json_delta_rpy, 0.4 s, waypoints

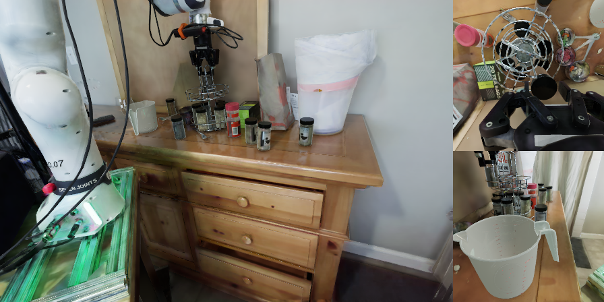R 457 385 221, -3 -1 -100, -61 79 1, 59. Camera 216 -591 348, 26 85 -45, 94 -33 -9

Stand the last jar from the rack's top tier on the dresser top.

{"arm": {"position": {"x": 0.5, "y": -1.8, "z": 0.5}, "rotation": {"roll": 0.1, "pitch": -1.4, "yaw": -0.5}, "grip": 0.07}}
